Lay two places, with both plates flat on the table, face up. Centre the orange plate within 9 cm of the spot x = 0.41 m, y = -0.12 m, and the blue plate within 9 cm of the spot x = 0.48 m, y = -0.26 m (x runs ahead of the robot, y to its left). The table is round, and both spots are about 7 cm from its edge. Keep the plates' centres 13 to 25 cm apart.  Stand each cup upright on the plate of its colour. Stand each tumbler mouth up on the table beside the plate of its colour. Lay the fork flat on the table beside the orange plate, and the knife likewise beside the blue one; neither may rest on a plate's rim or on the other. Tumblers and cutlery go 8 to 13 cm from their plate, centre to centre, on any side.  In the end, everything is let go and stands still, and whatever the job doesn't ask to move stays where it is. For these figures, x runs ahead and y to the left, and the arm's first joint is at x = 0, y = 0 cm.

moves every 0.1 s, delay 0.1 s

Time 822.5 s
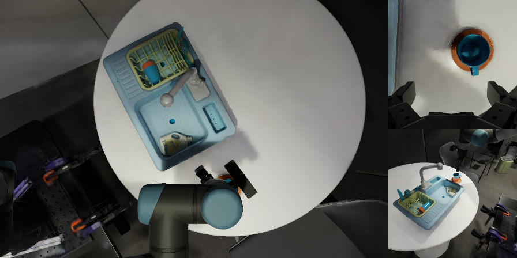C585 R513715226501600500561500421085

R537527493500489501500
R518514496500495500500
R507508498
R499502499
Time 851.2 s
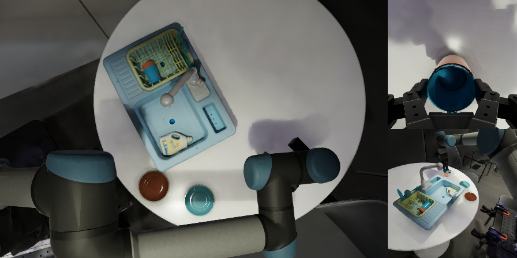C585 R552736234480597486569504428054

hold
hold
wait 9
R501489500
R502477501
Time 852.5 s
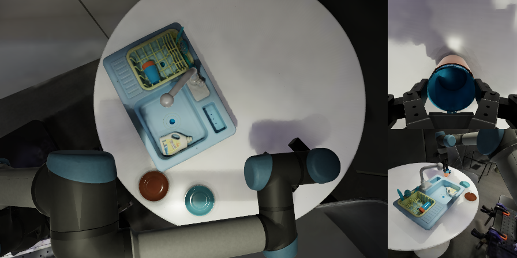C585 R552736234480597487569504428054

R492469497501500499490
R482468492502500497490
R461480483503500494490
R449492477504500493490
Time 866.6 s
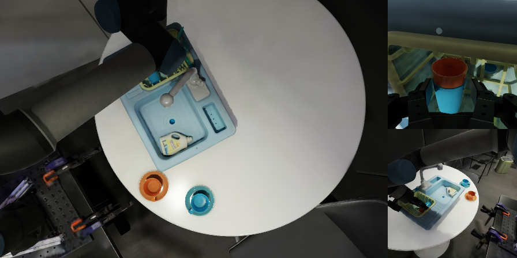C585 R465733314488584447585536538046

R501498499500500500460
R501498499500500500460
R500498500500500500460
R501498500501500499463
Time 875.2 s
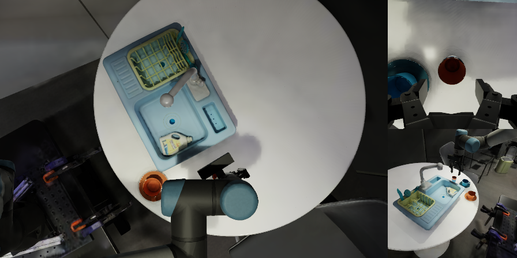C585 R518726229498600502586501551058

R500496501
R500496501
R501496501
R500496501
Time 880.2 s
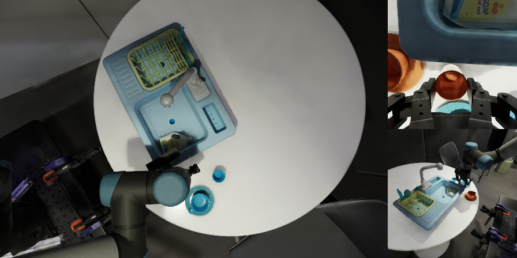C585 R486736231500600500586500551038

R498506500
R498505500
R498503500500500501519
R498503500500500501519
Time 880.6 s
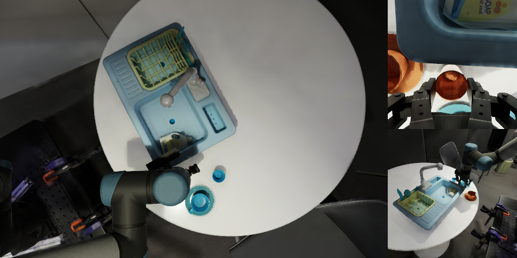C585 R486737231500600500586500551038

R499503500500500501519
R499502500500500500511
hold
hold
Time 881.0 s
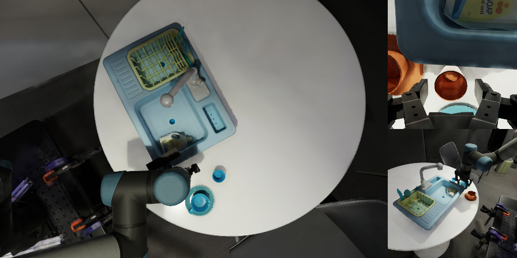C585 R486737231500600500586500551056

hold
hold
R501485500
R501471500
R503448505
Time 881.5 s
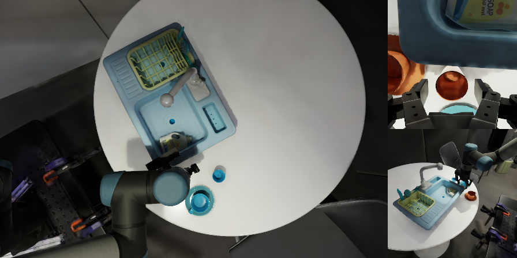C585 R486735231499600500586500551056

R505436509501501500500
R516439529503504502500
R525453545505507503500
R533469561506509505490
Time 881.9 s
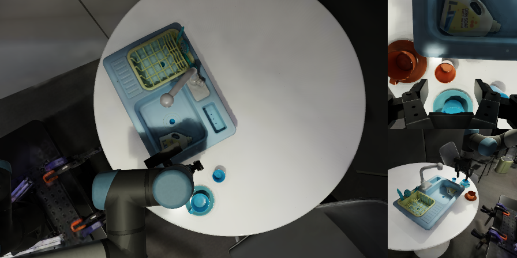C585 R489715237498600502588501548056

R534476563506509505490
R535480566506509505491
R534481565506509505500
R534481565507509505500
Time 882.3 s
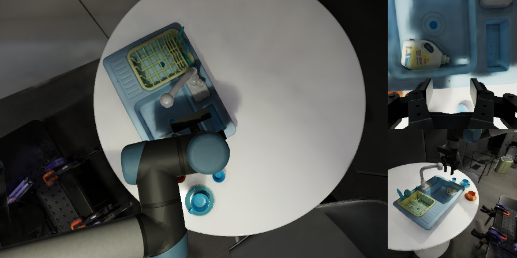C585 R501706260493599510592503538046

R534481565507509506500
R532481566507510506493
R530481567506510506493
R521482570507511506494
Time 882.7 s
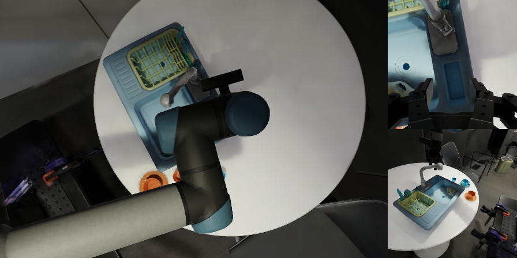C585 R513699283487597520596507527042

R513483572508511507500
R494486572509513508491
R481489570509513508491
R460494561508513507492
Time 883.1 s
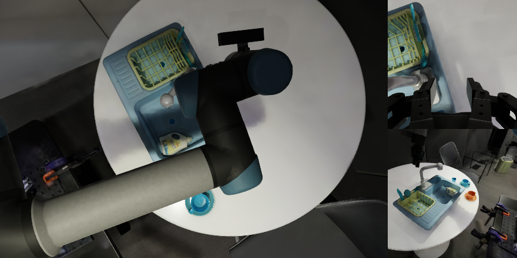C585 R516692309483593532598513514034

R450497554508512507500
R441507542507510506500
R442513536506509505500
R460523523504505502500
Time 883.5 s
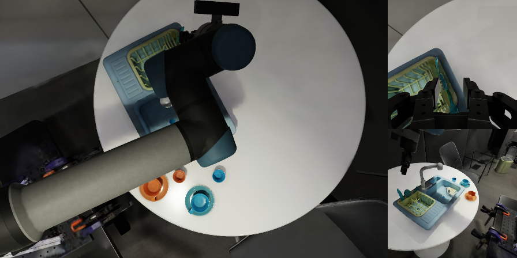C585 R498693328481588543598521501030

R478526515
R494518506
R497508503
hold
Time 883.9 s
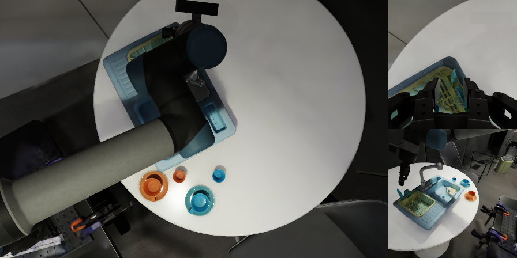C585 R490701333481587546598522499030

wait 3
R498512505
R496523509499499500500
R495529511
R495526510
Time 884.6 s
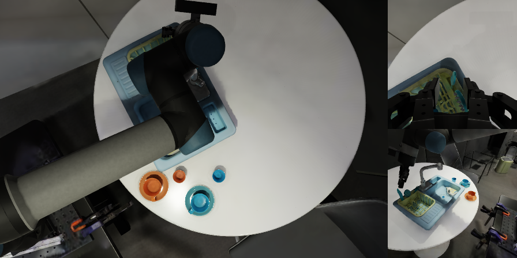C585 R490705335481587546598522499030

R496522509
R496520508
R497512504
R498506501
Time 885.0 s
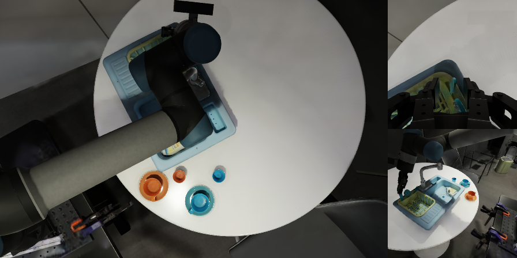C585 R488712338481587546598521499030

R500501499500500501470
R500500499500500500470
R500500500500500500472
R500500500500500500488
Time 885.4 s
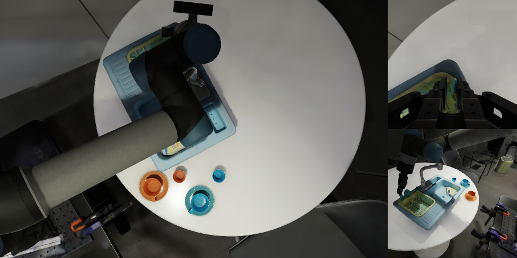C585 R488713338481587546598522499008

hold
hold
hold
hold
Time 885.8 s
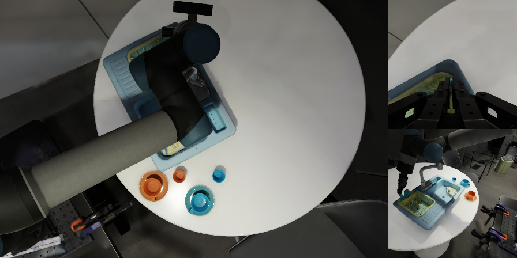C585 R488713338481587546598522499003

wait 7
R502489500
R503478501
R504467501
R503464502
R506457502
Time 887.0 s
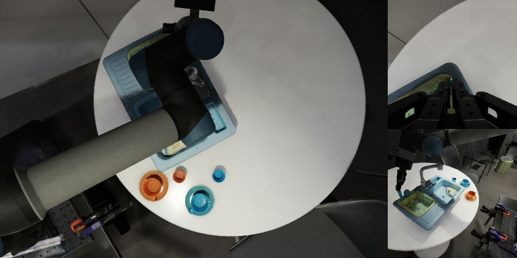C585 R489706339480587545597523499003

R509451502
R531457499496500500497
R551467495493499502497
R566486484488499503497
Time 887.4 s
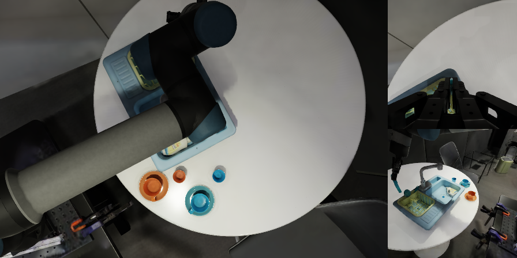C585 R496692339479588543597523499003

R566499474487499504497
R558511458483499505497
R550514448482499506497
R535516436481499507497
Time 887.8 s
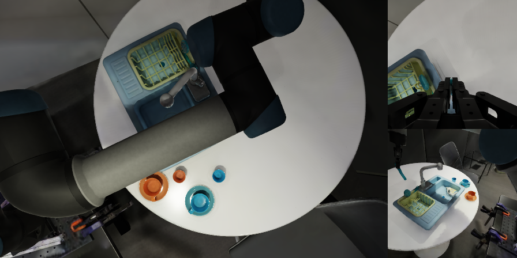C585 R518691328474593527596529496003

R527517432481499507497
R515517428482499507497
R510518428482499506497
R504518426482499506497
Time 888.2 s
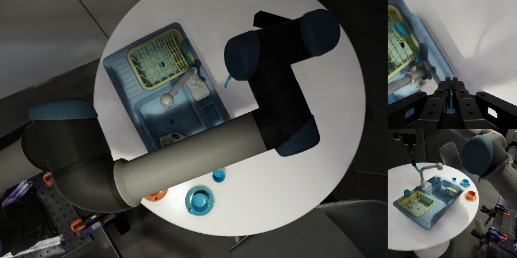C585 R527697304465594504593535489003

R503516426482499505497
R501515426483499506497
R500514426483499506497
R500513426483499506497
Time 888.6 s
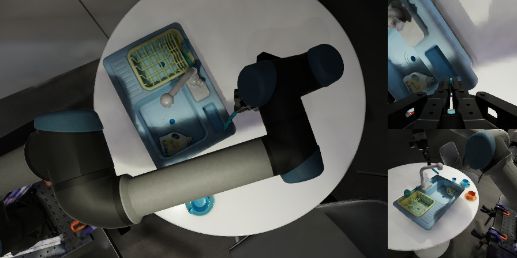C585 R528705277458589483590540482003

R500513426482499505497
R501512427483499505497
R501512427482499505497
R500512426483499506497
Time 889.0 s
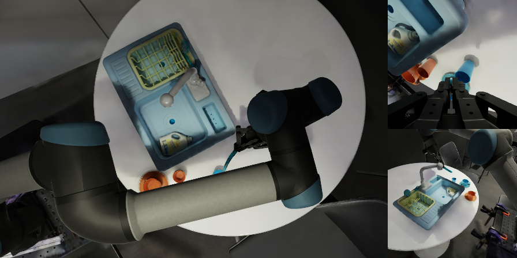C585 R528711251451580464587542474003

R500513426482499506497
R500516428483500506497
R501520430483500505497
R500532443487500504497
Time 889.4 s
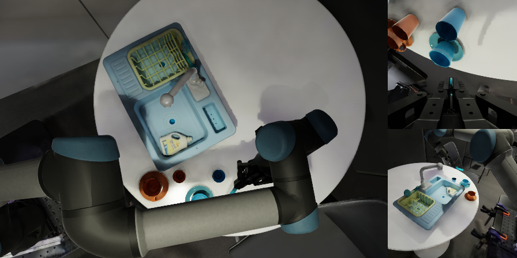C585 R528716224446566448584542466003

R500542455489499504497
R499551475494499503497
R500553486496499502497
R499544496
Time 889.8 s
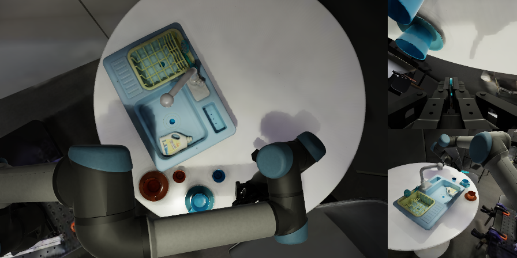C585 R528730210444557440583541462003

R499534498
R499521500
R499517500
R499509500
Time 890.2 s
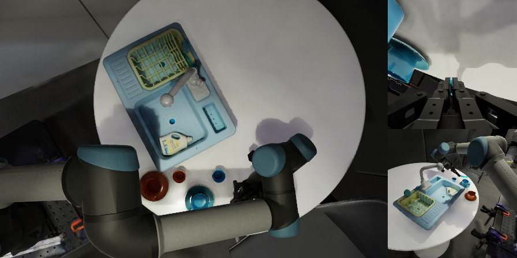C585 R528742209444557439583541462003

R499506500
R500503500
R500503500
R500501500500500500514
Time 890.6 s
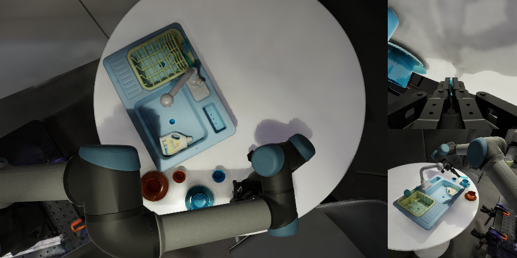C585 R528744209444557439583541462003

R499500500500500500513
R499500500500500500513
hold
hold
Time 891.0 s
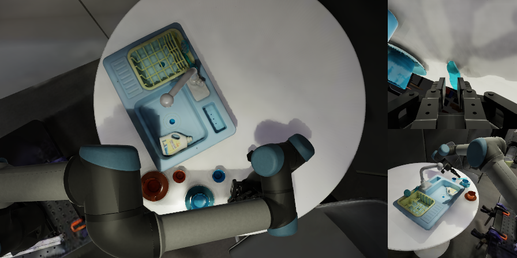C585 R528744209444556439583541462016

hold
hold
hold
R505492505
R509485510
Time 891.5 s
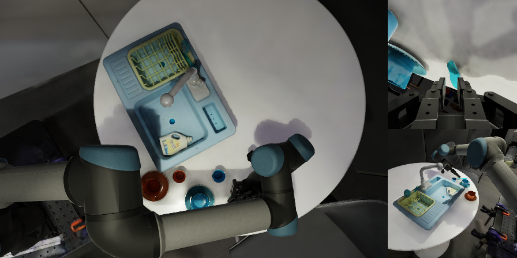C585 R528744209444556439583541462016

R511476512502500497500
R510472512505501495500
R505454508513501488500
R503439506519500482500
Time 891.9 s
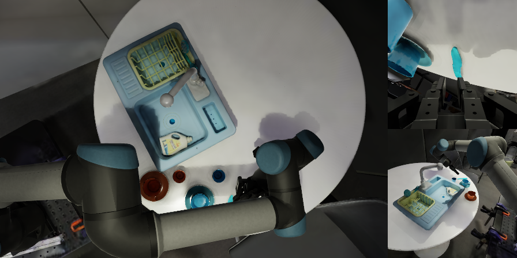C585 R532735213446561442584539463016

R500435517520505476500
R503442532516512473500
R503465553508521474500
R503481564502526477500
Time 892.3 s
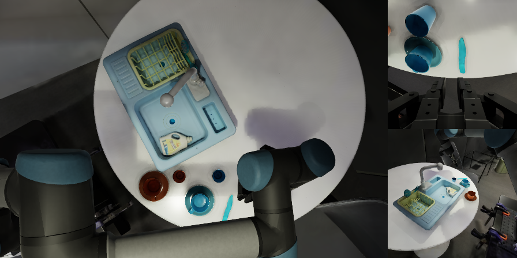C585 R532714220464585462590521461016

R503495573498529479510
R503496573498530480510
R504496573498529479508
R504495573498529479500
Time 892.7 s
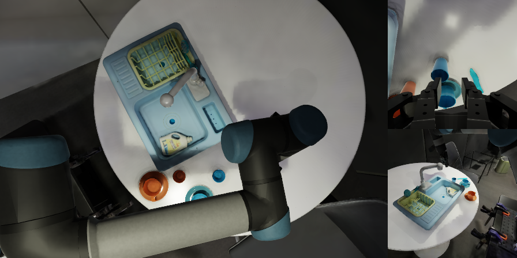C585 R533711245477593471573497431026

R504497573498529479500
R503497573498530480500
R502498573498530480500
R501499572498529480500
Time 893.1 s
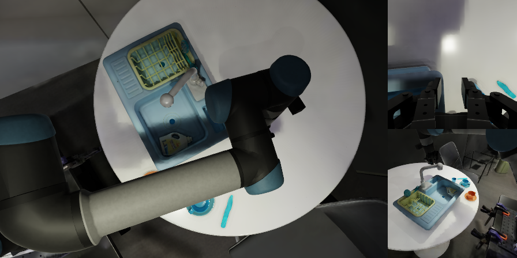C585 R535710271492596474539480410026

R497499567498529479500
R493500563498529480500
R485499557497530480507
R481500555497529480507
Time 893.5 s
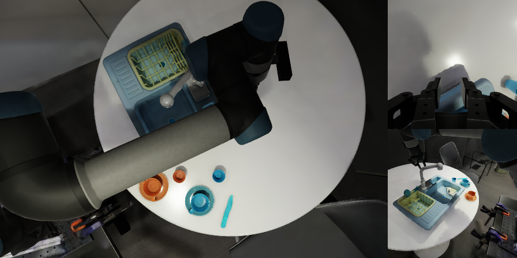C585 R534708295507596472498472404026

R473499548497529480506
R469499545498529480500
R462499538498530480500
R457497535498529479500
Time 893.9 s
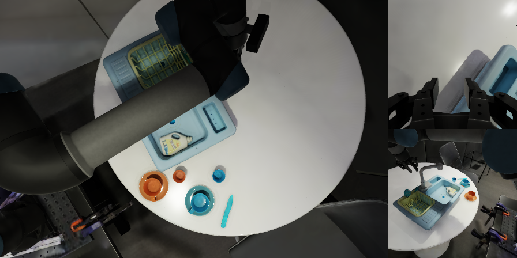C585 R525707312519591464456475414033

R449497528497529480500
R444495525497529480500
R440497517498529480500
R438500512498528480500
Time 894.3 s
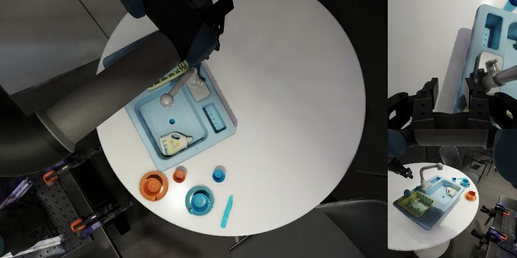C585 R507706323526584452423488437033

R461511498499519486500
R485520489499510493500
R502517488
R500506495
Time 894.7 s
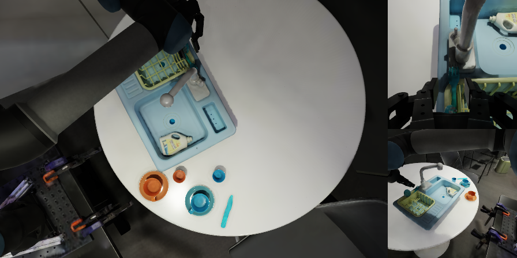C585 R495711322528579445410500456033

hold
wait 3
R503509493
R506518486
R507523483
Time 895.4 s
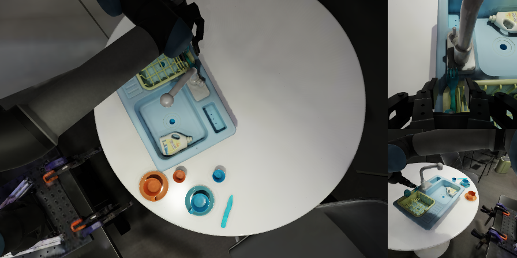C585 R496713320528579445410500456033

R507519485
R505514489
R505511491
R503506495
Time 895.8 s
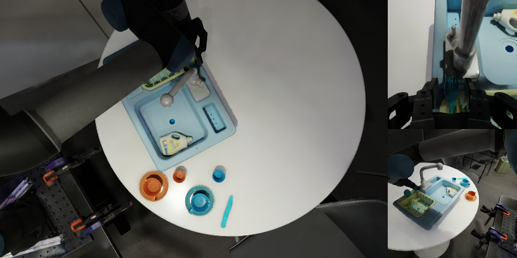C585 R498720315528579445410500456033

R502504497
R501502498
R501502498
R501501499
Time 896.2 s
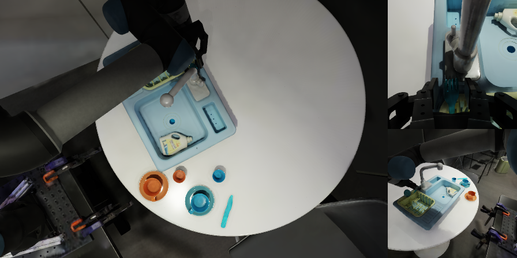C585 R498721314528579445410500456033

hold
R501501499500501500467
R501501499500501500467
R501501500500500500470
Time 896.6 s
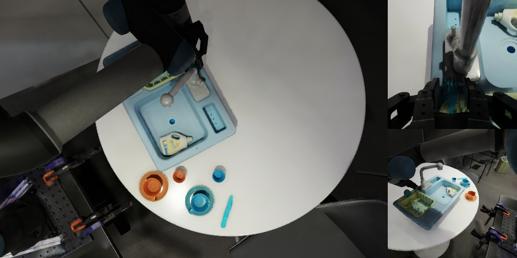C585 R498721314527579445410501456024

R500501500500500500483
R500501500500500500483
R499501500500500500483
hold
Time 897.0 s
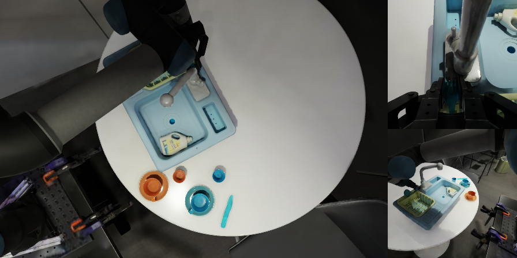C585 R498721314528579445410501456017

hold
hold
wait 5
R499499501497500499490
R498497502494500498490
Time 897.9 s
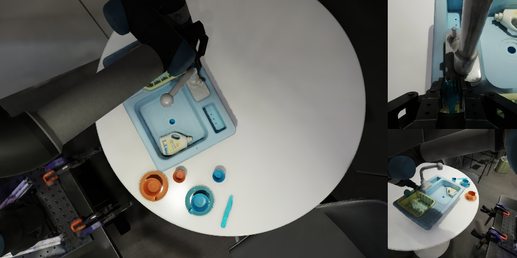C585 R499721314528578445410501456017

R498495504491500496490
R498494505490500495490
R498494505490500495490
R498494505491500495490
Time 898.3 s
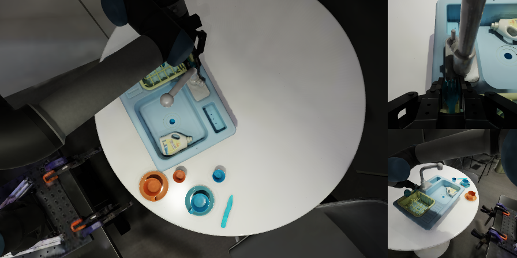C585 R498719315531571437410500456017

R498497503495500497490
R499499502
hold
hold
